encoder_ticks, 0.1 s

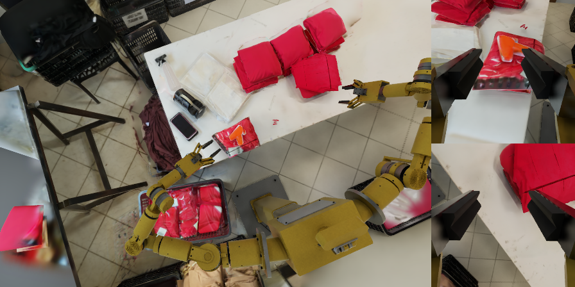R joints 19 36 38 -91 88 128 -7, 447 -422 250, 34 8 -94, 80 -54 25, 58. L joints 17 19 -35 -111 -111 52 22, 461 244 178, 28 -84 -47, -95 -32 0, 46. Camera 281 304 1378, 16 -6 -99, -38 -93 -1
2267,2461,2475,1012,3052,3500,1968,58,2242,2268,1649,790,784,2635,2296,46

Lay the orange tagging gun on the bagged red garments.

done
